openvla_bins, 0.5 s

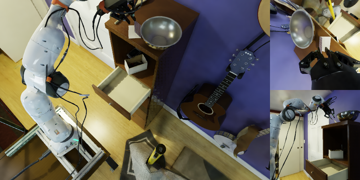R -19 -350 860, 54 42 73, -84 27 46, 28. Camera 1284, 0 -45 -89

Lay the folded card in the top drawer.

138 136 143 128 127 126 83
